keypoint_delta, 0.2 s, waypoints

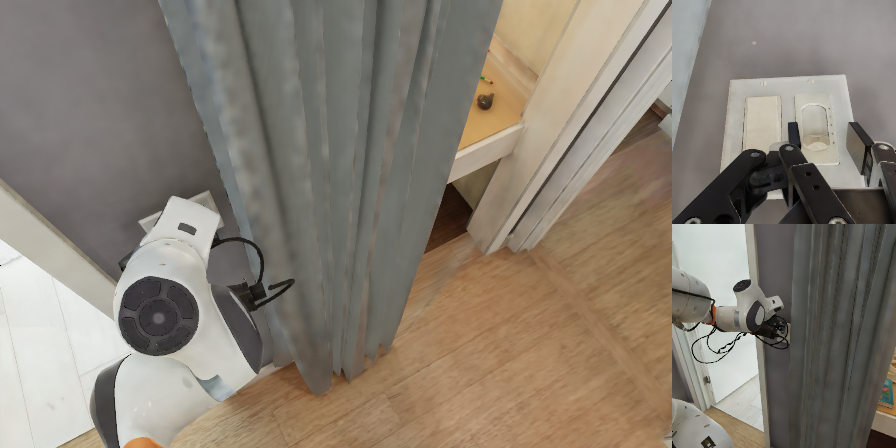R -258 663 330, -30 73 61, -90 0 -43, 39. Camera 1857, 0 88 47, 100 0 0

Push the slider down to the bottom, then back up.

R501509498498499499506500503
